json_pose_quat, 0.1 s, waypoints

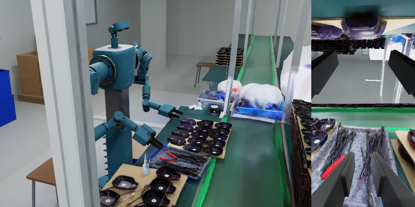R 376 -223 115, 86 1 -51, 1 -100 0, 22. L 326 395 62, 98 -7 -19, 7 100 0, 72. Camera 850 -1618 913, -32 88 -34, 94 34 0
{"right": {"position": [0.376, -0.223, 0.115], "rotation": [0.001, -0.868, -0.003, -0.496], "gripper": 0.022}, "left": {"position": [0.326, 0.395, 0.062], "rotation": [0.636, 0.029, 0.771, -0.020], "gripper": 0.072}}

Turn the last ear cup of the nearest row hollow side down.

{"right": {"position": [0.376, -0.224, 0.116], "rotation": [-0.001, -0.871, -0.002, -0.491]}, "left": {"position": [0.304, 0.396, 0.079], "rotation": [0.630, 0.028, 0.776, -0.019]}}
